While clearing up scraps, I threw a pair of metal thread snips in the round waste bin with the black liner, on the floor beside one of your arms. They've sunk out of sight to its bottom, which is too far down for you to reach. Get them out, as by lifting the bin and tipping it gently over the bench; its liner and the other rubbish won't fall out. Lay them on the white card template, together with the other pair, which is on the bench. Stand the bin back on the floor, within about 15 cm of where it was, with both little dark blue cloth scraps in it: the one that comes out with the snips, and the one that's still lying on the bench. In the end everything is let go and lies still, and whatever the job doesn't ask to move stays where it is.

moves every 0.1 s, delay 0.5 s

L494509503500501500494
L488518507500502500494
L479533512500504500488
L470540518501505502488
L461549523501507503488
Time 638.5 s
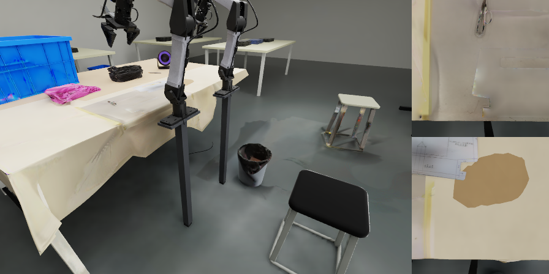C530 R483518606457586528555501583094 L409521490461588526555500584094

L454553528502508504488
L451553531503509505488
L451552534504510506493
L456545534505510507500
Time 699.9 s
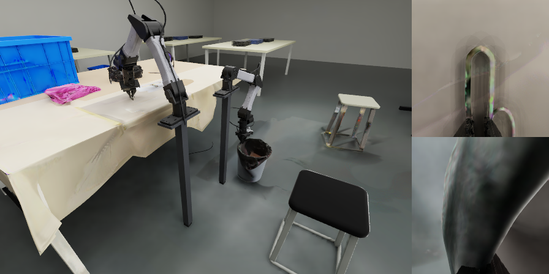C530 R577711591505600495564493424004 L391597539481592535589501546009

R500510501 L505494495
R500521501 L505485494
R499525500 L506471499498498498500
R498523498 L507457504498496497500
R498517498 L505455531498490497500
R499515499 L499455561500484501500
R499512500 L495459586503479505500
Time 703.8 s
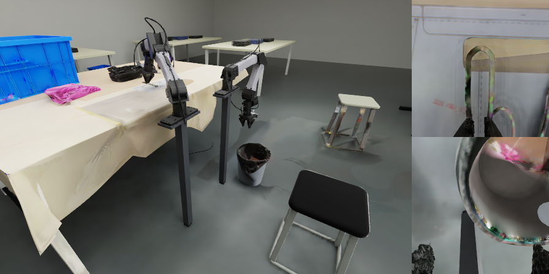C530 R582676594504600492564491423060 L403590589470593523563500578009

R498500499 L501501499
L501501499
hold
hold
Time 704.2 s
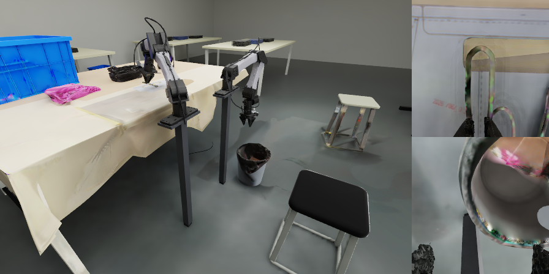C530 R583674596505600494564492423060 L403590589470593523563500578009

hold
hold
hold
L501502500
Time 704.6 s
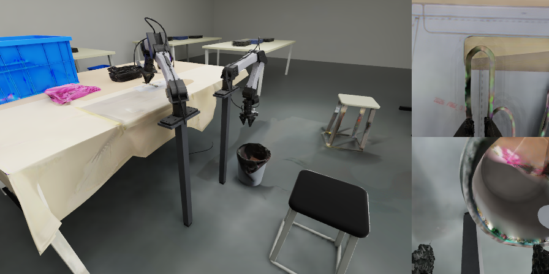C530 R583674595504600494564493424060 L403590589471593523563501578009

L501502500
L501507500
L501511500
L501517500
L501522500
L500521501
L500519503
L499513504502500500515
L499510503502500500515
L500509502501500500510
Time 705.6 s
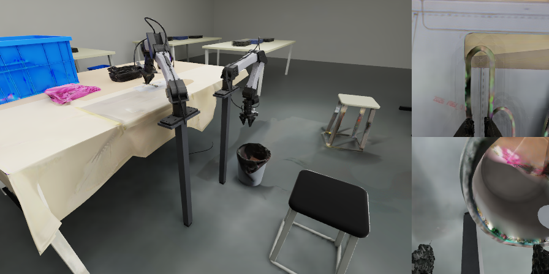C530 R583674595504600494564493424060 L403592588471593522563501578009

L500510501
L501510500
L501510500
L501509500500500499517
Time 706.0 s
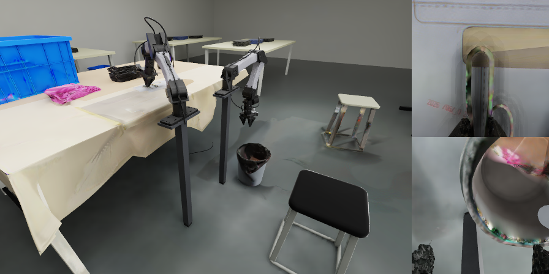C530 R583674595504600494564493424060 L403595588471593522563501578018

L500505500500500499517
L502493500501500500508
L504483497
L507465494500500498500
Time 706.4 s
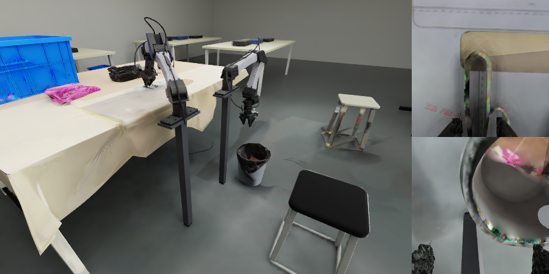C530 R583674595504600494564493424060 L403595589471593523563501578024

L509445492501501498500
L511429487503501494500
L513420484505501491500
L512429482505501489500
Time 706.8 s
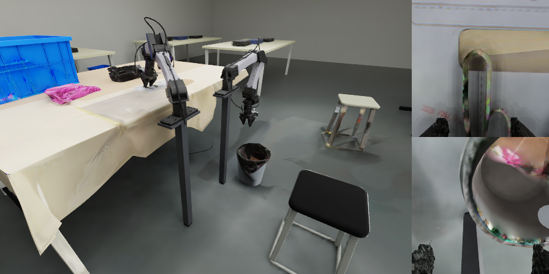C530 R583674595504600494564493424060 L403596589471593523563500578040

L510445480503500489500
L510469480499500490500
L511486483496501492500
L511495487496501494500
